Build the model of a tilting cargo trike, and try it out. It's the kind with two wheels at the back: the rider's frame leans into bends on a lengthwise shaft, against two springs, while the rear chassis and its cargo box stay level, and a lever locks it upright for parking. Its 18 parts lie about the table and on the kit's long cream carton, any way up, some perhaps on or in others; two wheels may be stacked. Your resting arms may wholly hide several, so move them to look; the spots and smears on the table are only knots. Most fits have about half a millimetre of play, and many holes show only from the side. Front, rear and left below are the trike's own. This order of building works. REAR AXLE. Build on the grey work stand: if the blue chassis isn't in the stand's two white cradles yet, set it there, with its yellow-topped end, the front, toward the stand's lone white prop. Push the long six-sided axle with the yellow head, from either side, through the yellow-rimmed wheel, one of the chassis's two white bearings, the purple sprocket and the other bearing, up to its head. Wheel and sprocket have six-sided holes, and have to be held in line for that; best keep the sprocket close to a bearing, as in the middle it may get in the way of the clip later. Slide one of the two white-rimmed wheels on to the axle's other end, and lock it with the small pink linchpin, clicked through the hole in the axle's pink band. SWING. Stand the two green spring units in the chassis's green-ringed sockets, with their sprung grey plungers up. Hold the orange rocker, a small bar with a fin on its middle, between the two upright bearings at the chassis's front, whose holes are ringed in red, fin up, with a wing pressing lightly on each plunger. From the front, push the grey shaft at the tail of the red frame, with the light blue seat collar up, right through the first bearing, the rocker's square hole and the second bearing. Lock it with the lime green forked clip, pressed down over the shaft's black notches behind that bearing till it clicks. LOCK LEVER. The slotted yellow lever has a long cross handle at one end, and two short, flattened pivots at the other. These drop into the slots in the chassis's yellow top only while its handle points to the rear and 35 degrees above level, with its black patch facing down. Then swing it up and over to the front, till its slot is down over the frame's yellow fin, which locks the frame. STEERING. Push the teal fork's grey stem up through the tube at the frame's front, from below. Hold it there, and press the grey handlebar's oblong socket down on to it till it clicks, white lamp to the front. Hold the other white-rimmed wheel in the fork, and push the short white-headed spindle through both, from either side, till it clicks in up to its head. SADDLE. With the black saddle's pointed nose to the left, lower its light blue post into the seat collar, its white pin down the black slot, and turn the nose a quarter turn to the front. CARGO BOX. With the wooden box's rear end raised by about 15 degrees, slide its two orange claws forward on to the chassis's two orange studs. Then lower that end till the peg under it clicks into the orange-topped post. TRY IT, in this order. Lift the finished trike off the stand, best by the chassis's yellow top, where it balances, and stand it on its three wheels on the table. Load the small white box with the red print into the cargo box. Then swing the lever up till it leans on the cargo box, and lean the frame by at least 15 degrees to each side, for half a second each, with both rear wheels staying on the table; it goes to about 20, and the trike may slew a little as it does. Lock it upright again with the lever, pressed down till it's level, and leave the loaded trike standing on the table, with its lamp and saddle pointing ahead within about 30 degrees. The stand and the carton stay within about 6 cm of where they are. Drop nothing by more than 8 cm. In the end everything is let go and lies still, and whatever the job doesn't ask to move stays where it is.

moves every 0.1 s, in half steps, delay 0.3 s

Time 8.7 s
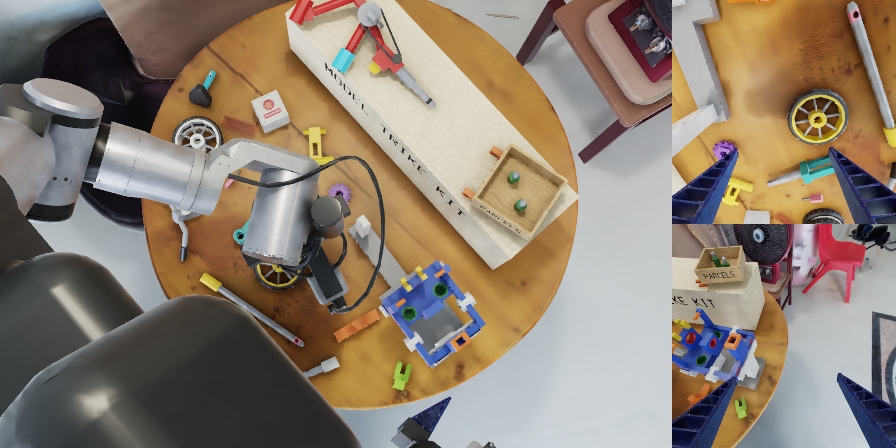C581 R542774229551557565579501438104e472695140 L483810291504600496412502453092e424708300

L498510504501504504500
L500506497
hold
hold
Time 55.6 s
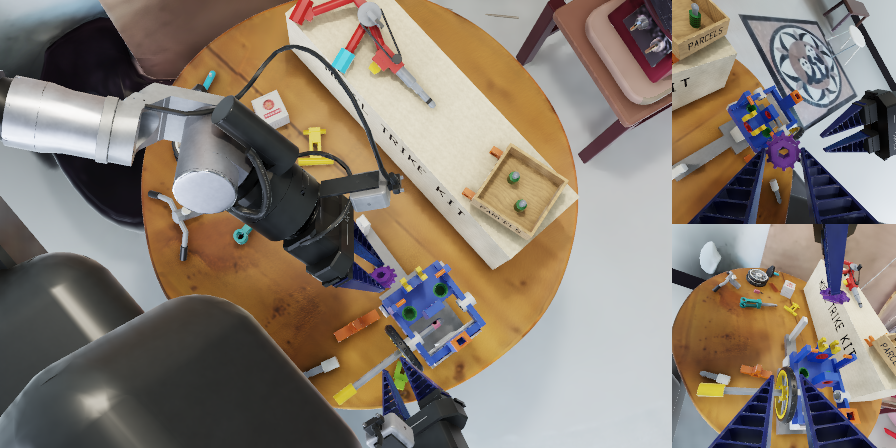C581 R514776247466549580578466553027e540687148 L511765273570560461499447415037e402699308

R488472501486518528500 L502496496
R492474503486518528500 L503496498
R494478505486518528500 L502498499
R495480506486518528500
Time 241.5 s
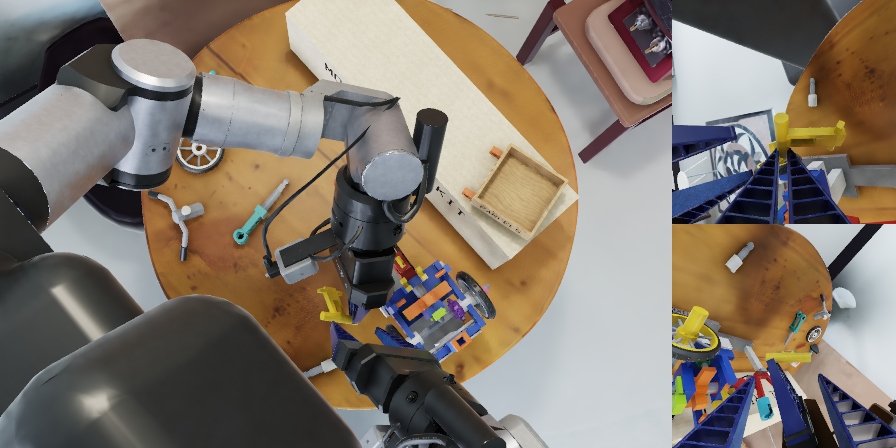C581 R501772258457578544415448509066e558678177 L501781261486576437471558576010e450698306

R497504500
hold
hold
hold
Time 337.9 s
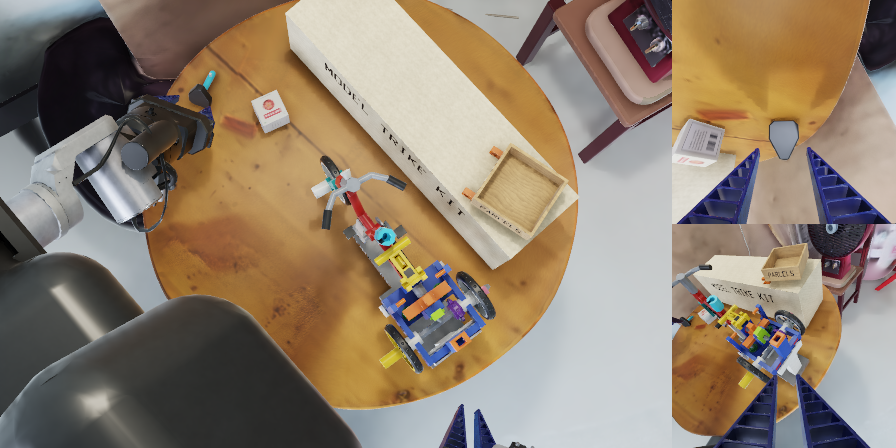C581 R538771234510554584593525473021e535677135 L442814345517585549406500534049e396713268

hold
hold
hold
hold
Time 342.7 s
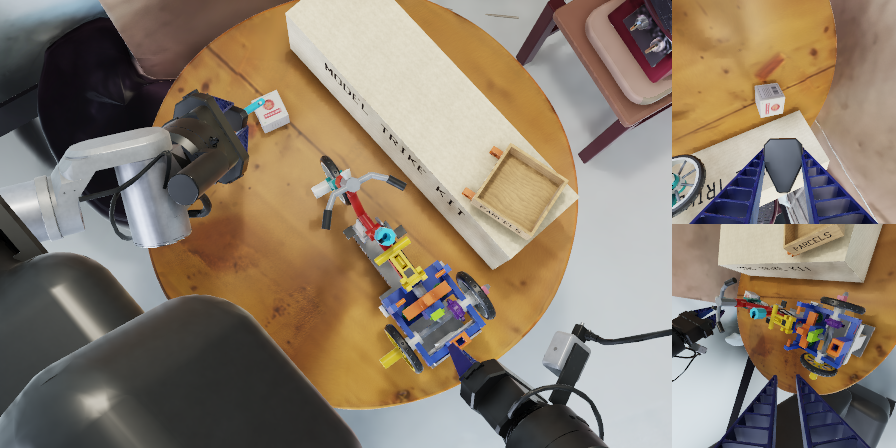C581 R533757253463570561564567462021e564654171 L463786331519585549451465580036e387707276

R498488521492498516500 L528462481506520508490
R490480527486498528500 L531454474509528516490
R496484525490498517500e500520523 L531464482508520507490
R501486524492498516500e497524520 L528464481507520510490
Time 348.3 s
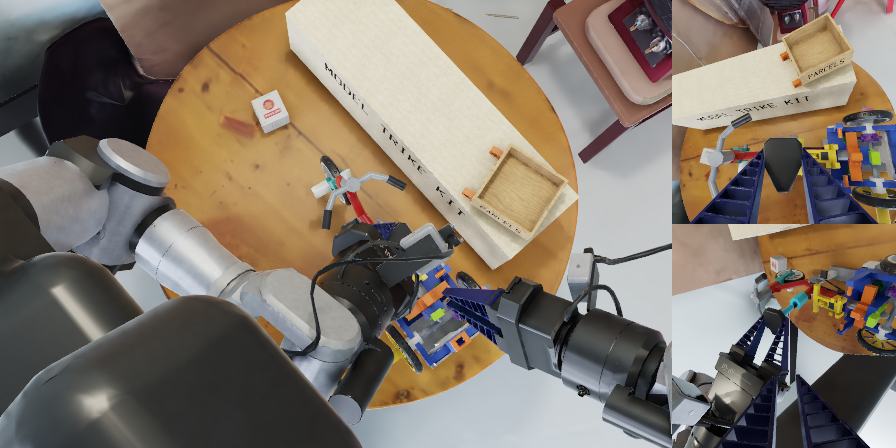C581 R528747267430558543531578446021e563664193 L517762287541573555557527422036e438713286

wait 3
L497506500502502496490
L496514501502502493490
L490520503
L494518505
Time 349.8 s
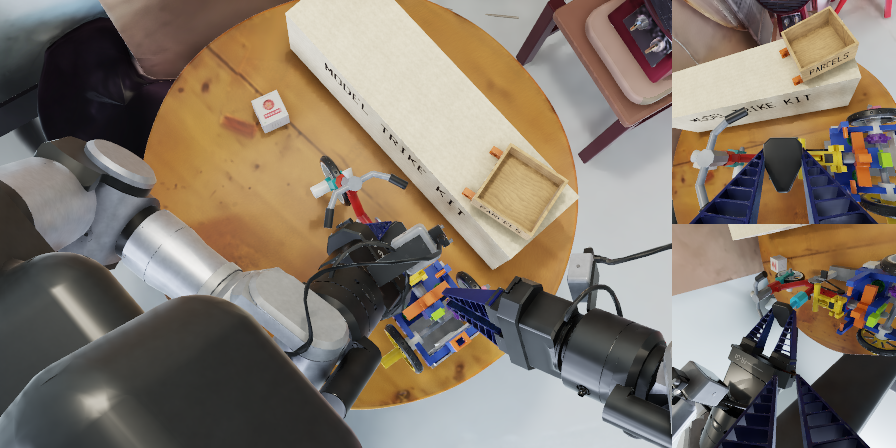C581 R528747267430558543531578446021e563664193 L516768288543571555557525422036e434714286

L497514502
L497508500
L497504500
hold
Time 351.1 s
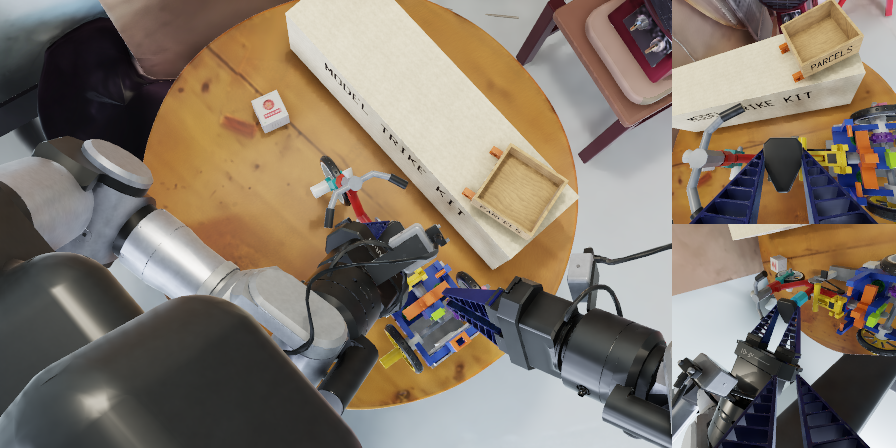C581 R528747267430558543531578446021e563664193 L515771289544571555557525422036e433714287

L499502496494536509490
L499502496494536509490
L499500496493536508490
L499500496493536508490
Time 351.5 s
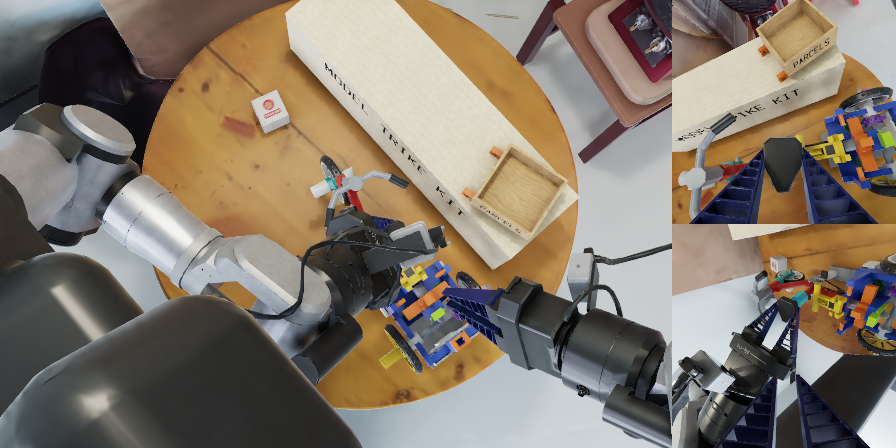C581 R528747267430558543531578446021e563664193 L516771288552576539534524409036e428710297

L500500497494538509490
L500500497494538509490
L500500497493536508490
L500500497494536509490
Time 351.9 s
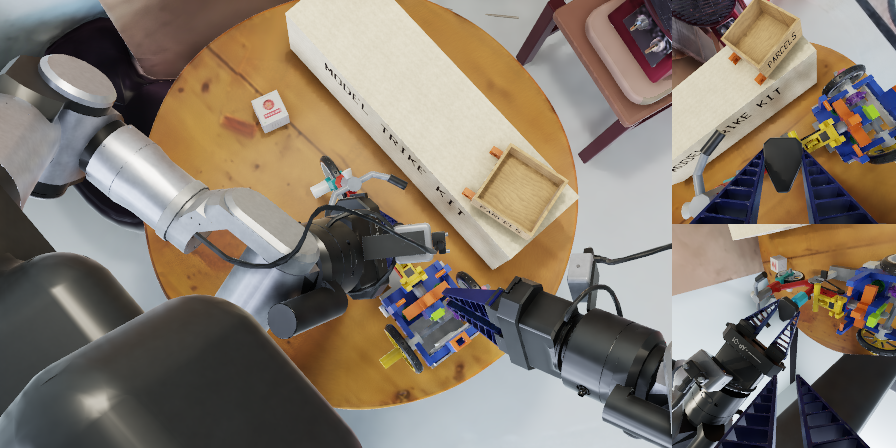C581 R528747267430558543531578446021e563664193 L516771287556580521506521402036e426703308

L500500497494536509490
L500500497495536506490
L500500497495536506490
L500500500494536509490e529446536
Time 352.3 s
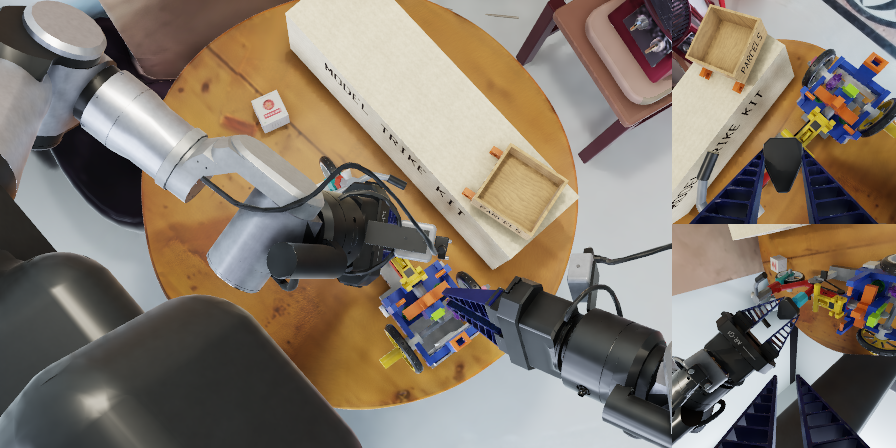C581 R528747267430558543531578446021e563664193 L516771286554584504481517403036e426695316

L500502500494538509490e534446532
L500502500496538508490
L500502500496536508490
L497502500496536508490
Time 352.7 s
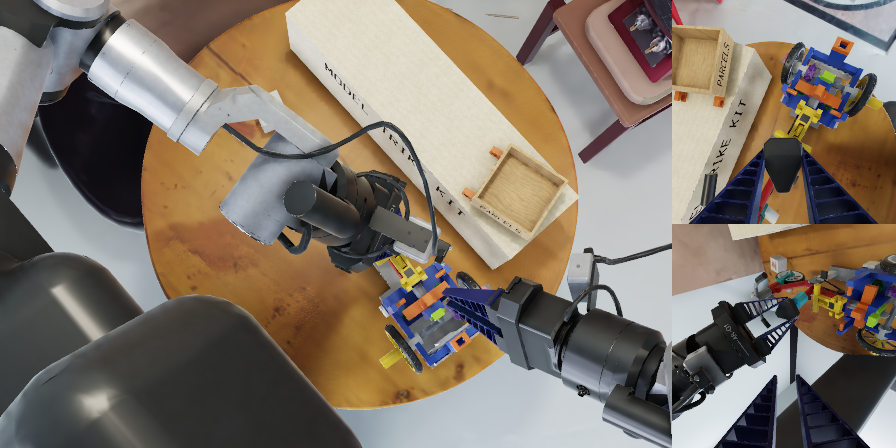C581 R528747267430558543531578446021e563664193 L515771286546587483451509413036e431684324

L498502501496536508490
L498502501496536508490
L501502502496536508490
L501502502498520507490
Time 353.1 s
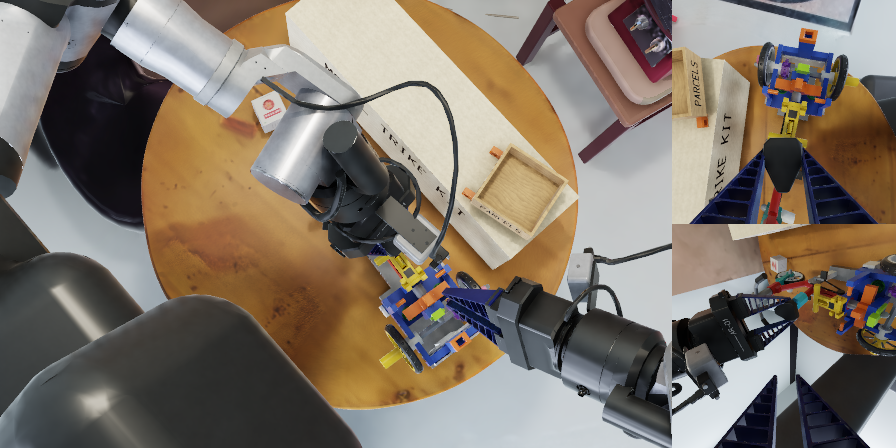C581 R528747267430558543531578446021e563664193 L515771285535588469429503429036e438677327

L502500503
hold
hold
hold
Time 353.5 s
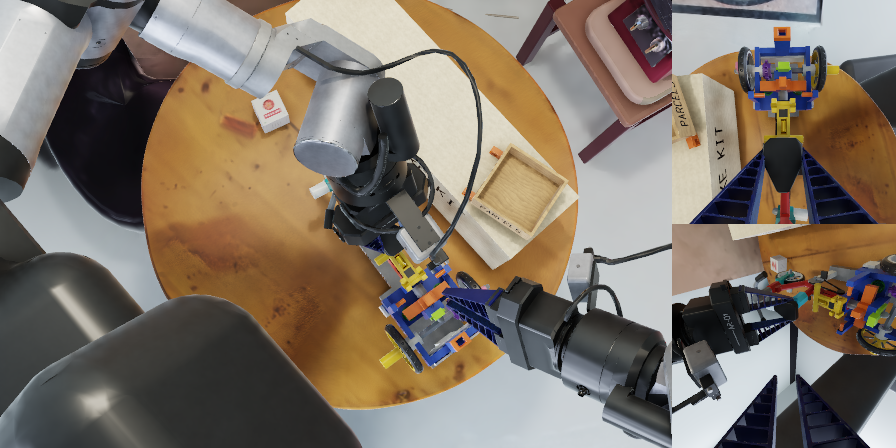C581 R528747267430558543531578446021e563664193 L515771285526589462419498441036e443675326

hold
hold
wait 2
L500502500502500499514
L501502502502500499510
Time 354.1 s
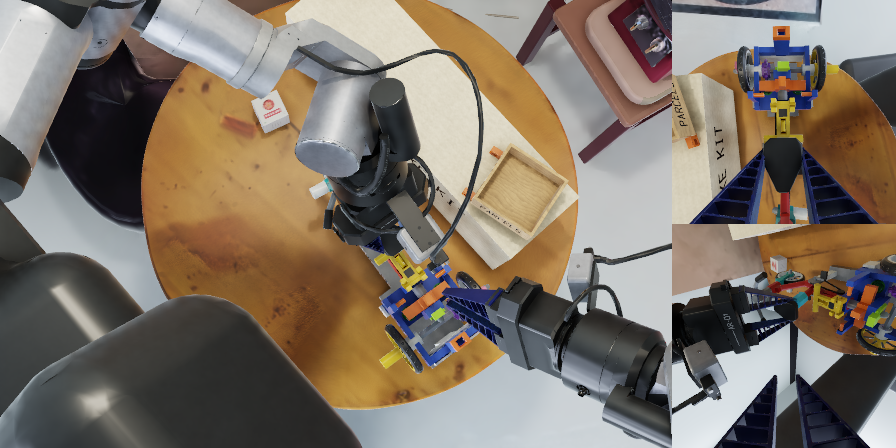C581 R528747267430558543531578446021e563664193 L515771285525589462419498441036e443675326

L499500498500500500508
L500498497
hold
hold
L500488503
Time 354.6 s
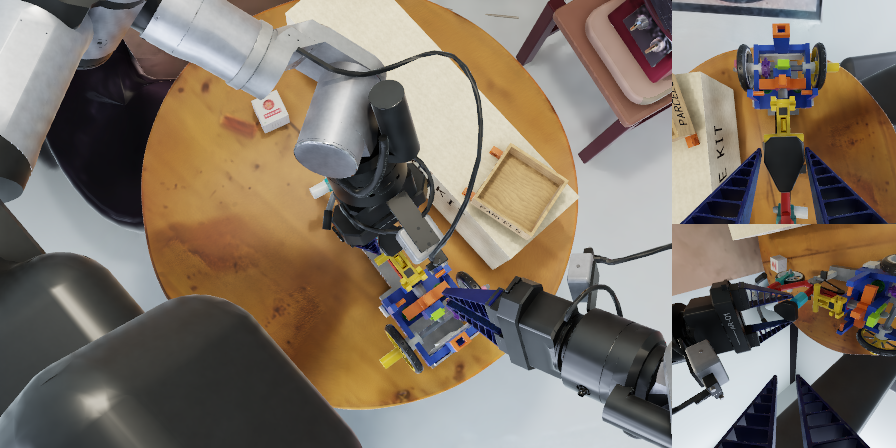C581 R528747267430558543531578446021e563664193 L514772285525589463419498441045e443675326

L496478508
L494462515
L489450518
L494468512
L500490503
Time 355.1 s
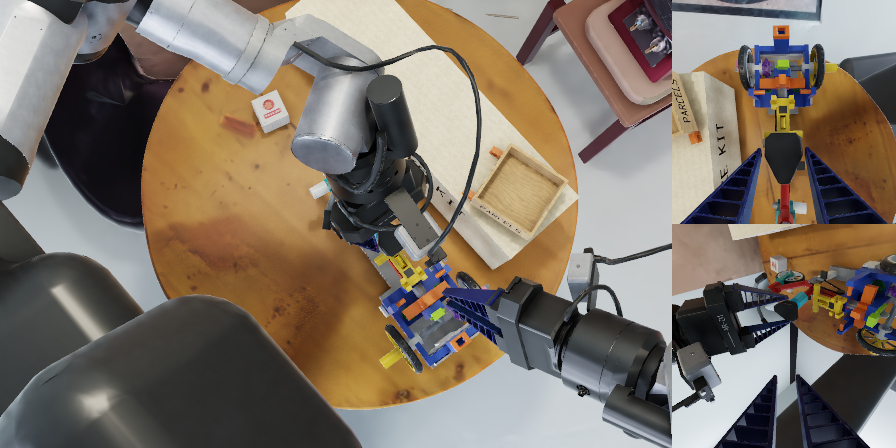C581 R528747267430558543531578446021e563664193 L513768286525589462419498441045e441673328

hold
hold
hold
R506506478 L526504505499494498500
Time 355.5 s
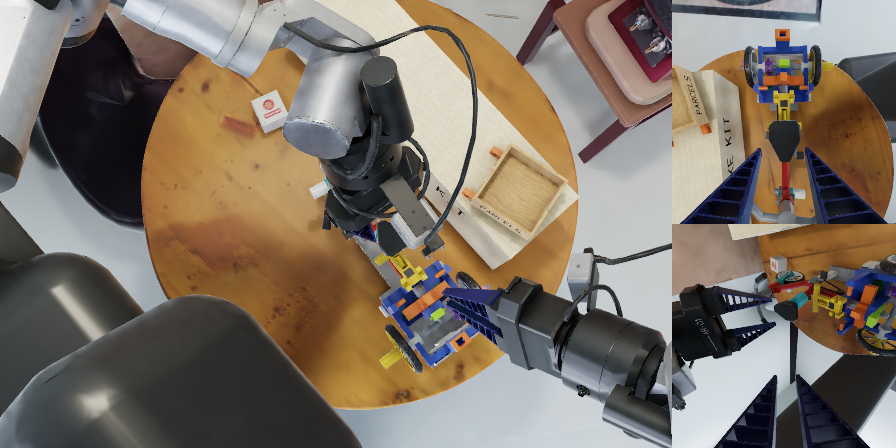C581 R528747267430558543531578446021e563664192 L513764288526589463419498441045e440671329

R511514454 L553508510498486497500
R513518440 L570510517496482495472
R511518439 L573510520496482495472
R513520438 L574512522496480495484
R513520438 L573510520496480495500
R511520439 L572510519498482497500
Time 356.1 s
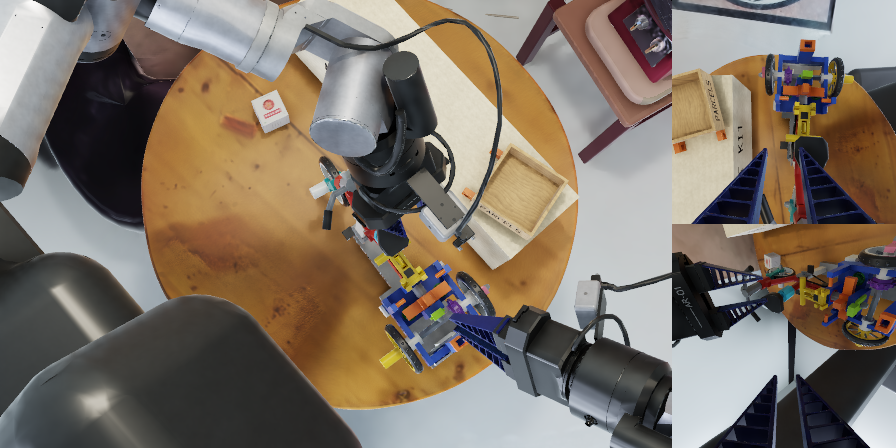C581 R531750256431558543531578446021e564664187 L524766290531588463426498433020e446674326

R511518444 L566510518499484496500
R508512461 L545506513499488496500
R509510468 L533508510499490498500
R508510471 L533512508499492498500
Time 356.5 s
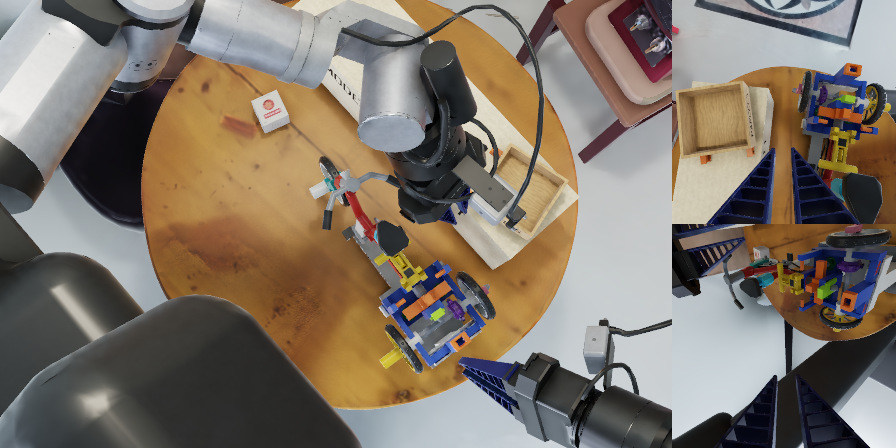C581 R533754244430557543531578446021e563665180 L539768293538586466435499424018e453678321

R508510471 L532510506499494498500
R506506478 L525508506499494498500
R506506481 L521506504499494498500
R504506485 L518506504
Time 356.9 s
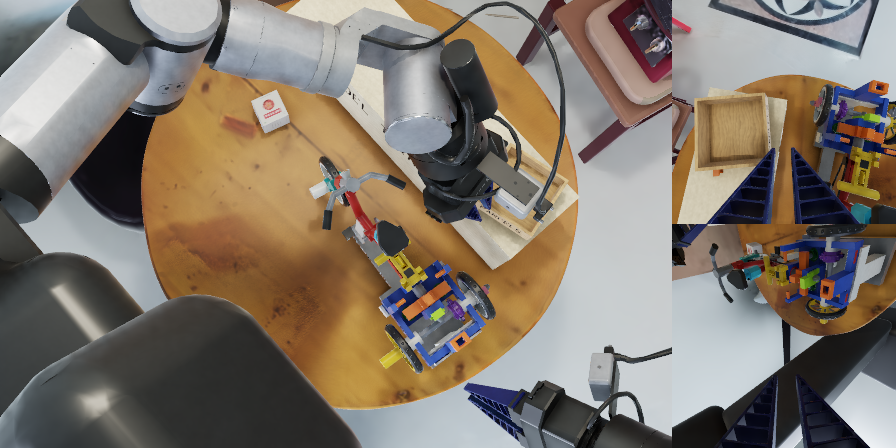C581 R535755239430558543531578446021e563665177 L544770294541585467439499421018e458680317

R503504488 L515504504500496500500
R503502490 L512504503
R503504490 L512504503502498499500
R503504490 L510502503499496498500
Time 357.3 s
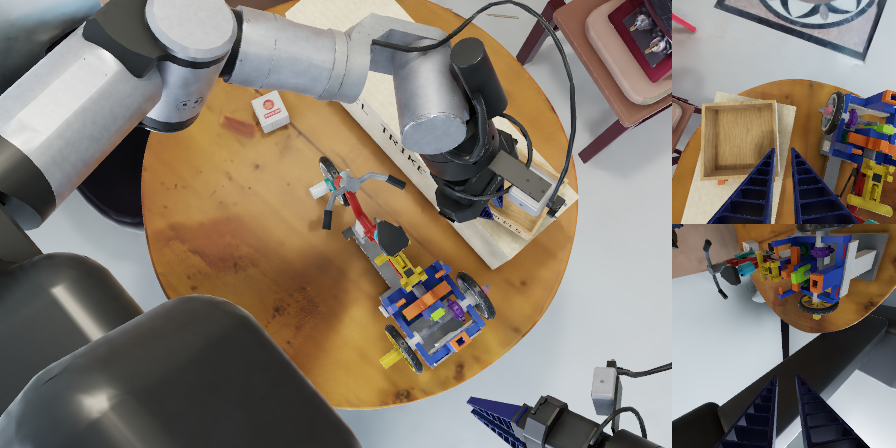C581 R535756235430558543531578446021e563666176 L548772295542585468441499419018e461681314

R504504489 L512502503
R502502493 L507502502
hold
hold
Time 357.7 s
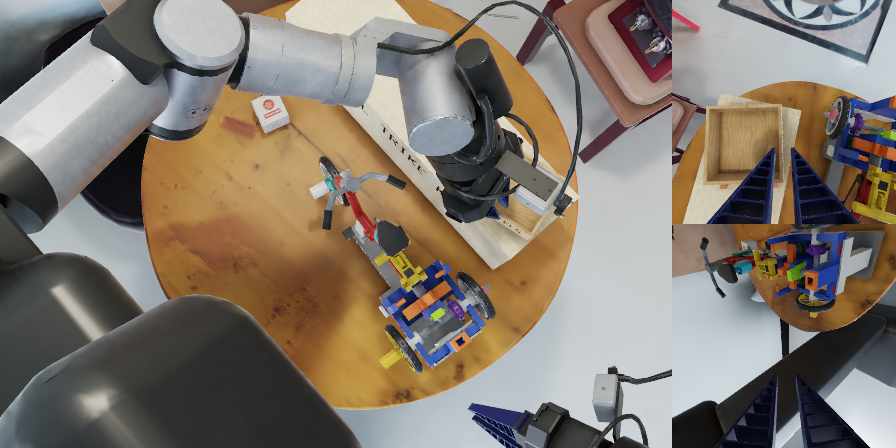C581 R536757233430558543531578446021e563666175 L550772295544584468443499418018e462682312

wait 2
L508514497502500499493
L512526493502500499493
L513530490
L512524496
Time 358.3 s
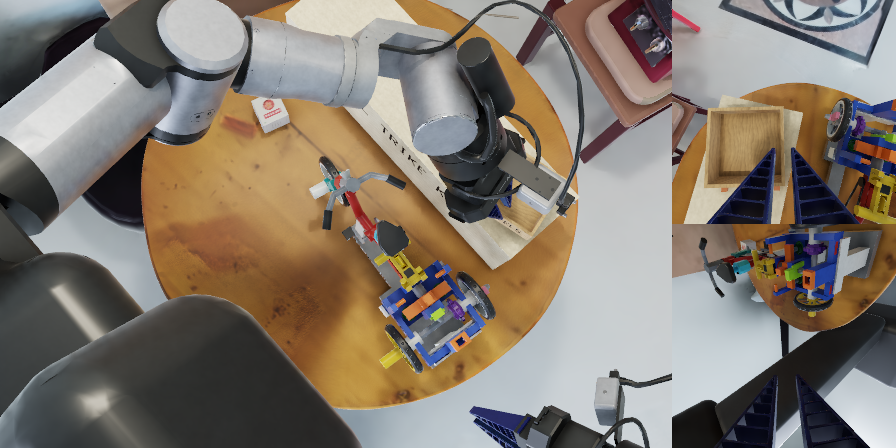C581 R536757233430558543531578446021e563666175 L551773295544584469443499418017e463682310

L509518496
L505512496
L503510498
L505510496
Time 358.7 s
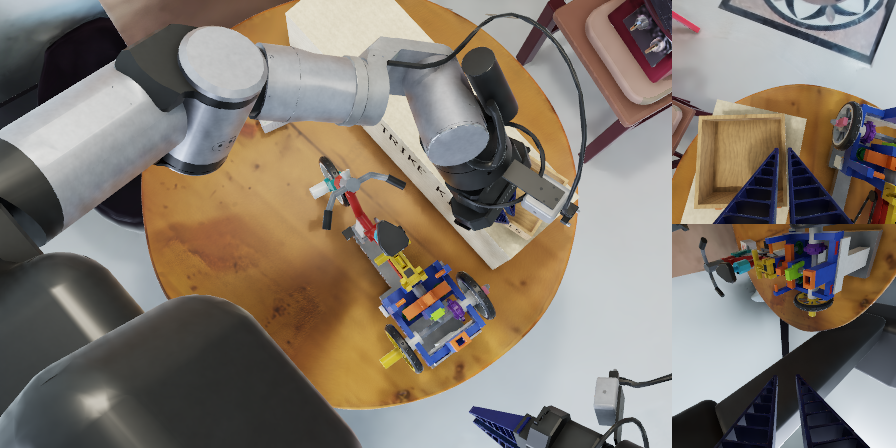C581 R536757233430558543531578446021e563666175 L553778293544584469443500418011e467685304

L504510495
L505510496
L503506498
L503504498e502502496
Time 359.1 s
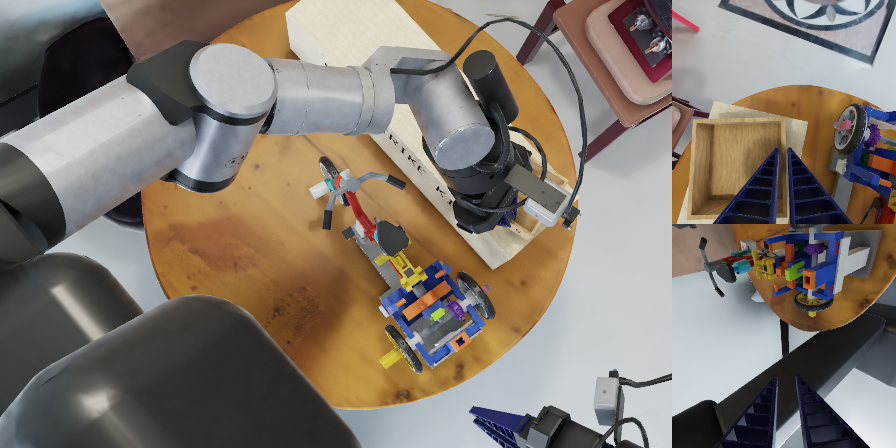C581 R536757233430558543531578446021e563666175 L554780293544584469443500418011e469686301

L504504499
L503502498502498499489
L503500500502498499489e496502505
hold
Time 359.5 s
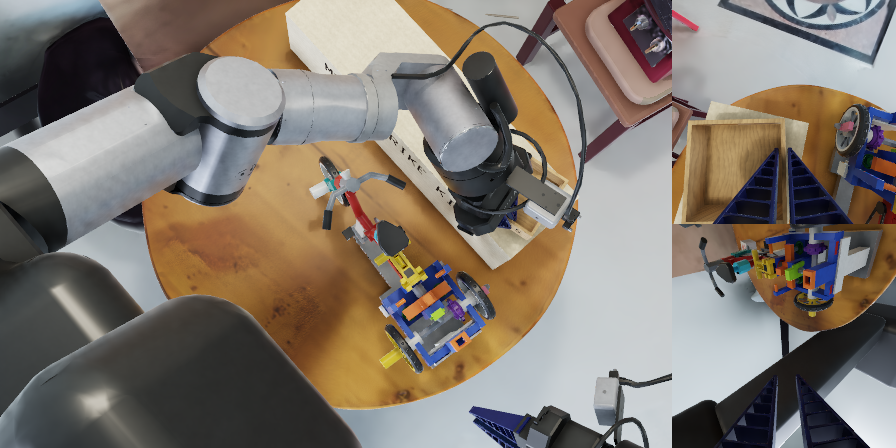C581 R536757233430558543531578446021e563666175 L554782293544584469443499418011e471686298

hold
hold
hold
hold
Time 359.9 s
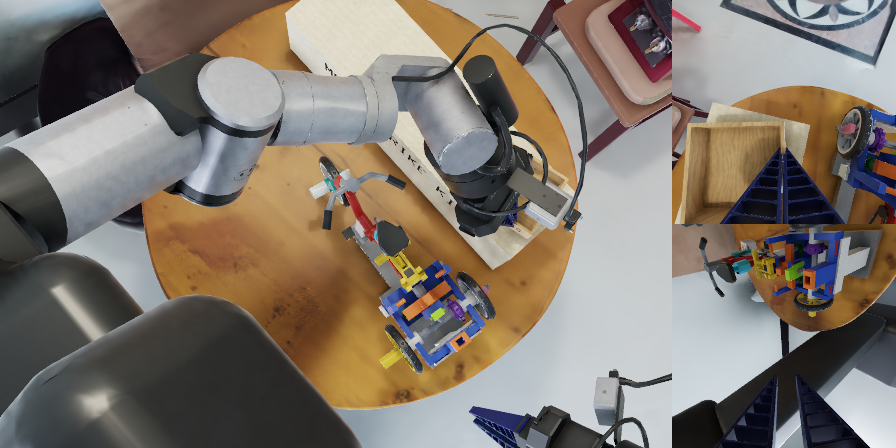C581 R536757233430558543531578446021e563666175 L555781293545584470444500417004e470686299

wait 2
L497476492
L494450489499502498497
L479438456495514494497
L465436424493518490497
L459454419491518492497
L462468426492518493497
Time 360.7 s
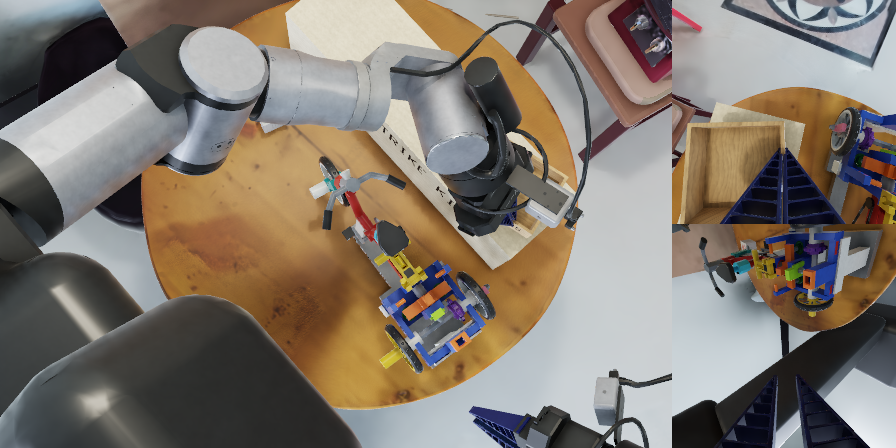C581 R536757233430558543531578446021e563666175 L554775291545584469444500417004e466684306

L466476435495514494497
L466484438494514492497
L463494435492514493497e469522506
L462500436492514493497e470526500
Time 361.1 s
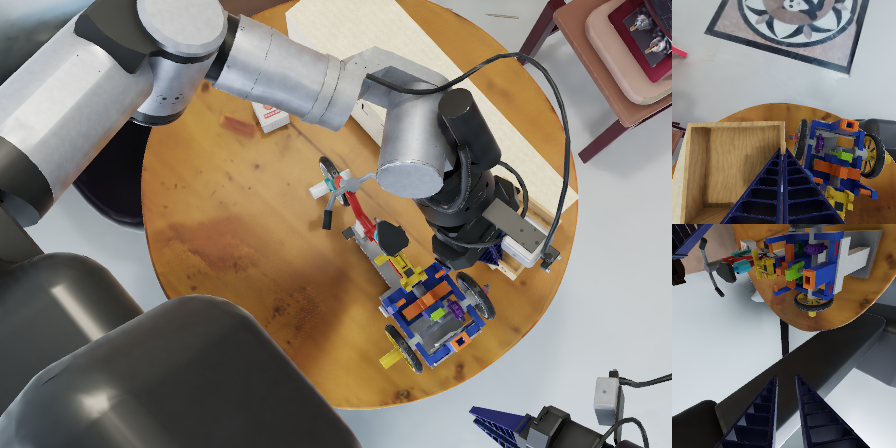C581 R536757233430558543531578446021e563666175 L546766275546579459434499425004e456682316

L465504434492512493497
L467512442492512493497
L467516447494512495497
L478512461495506496497
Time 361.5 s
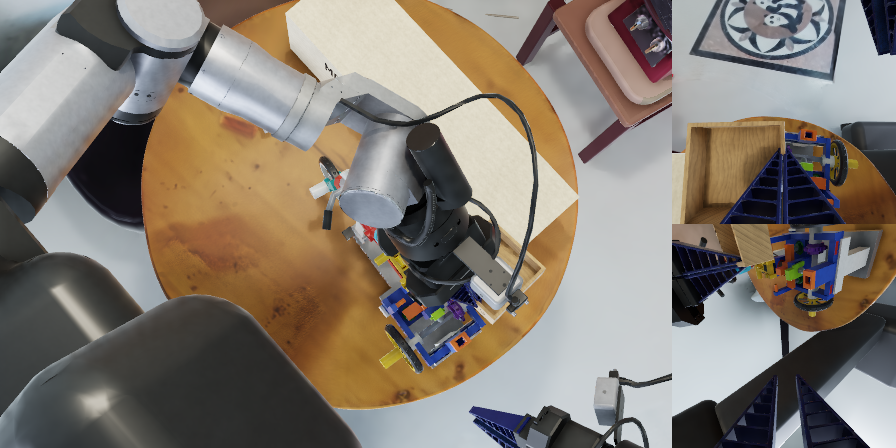C581 R536757233430558543531578446021e563666175 L539766262545574451427499432004e451686317

L480510470496506495497
L479510478498506497497
L480512483497506500497
L486508488498504497497
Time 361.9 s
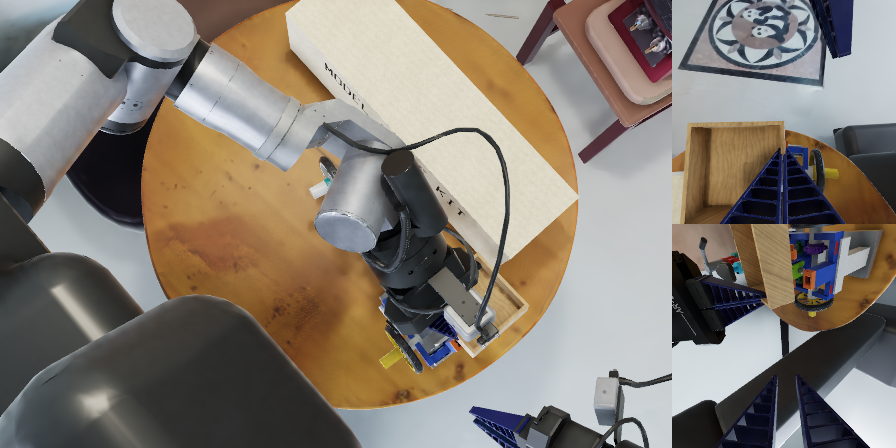C581 R536757233430558543531578446021e563666175 L534768254545571446423499436004e449689316

L488508491
L488506491499502498497
L492504493
L492504493499502498497
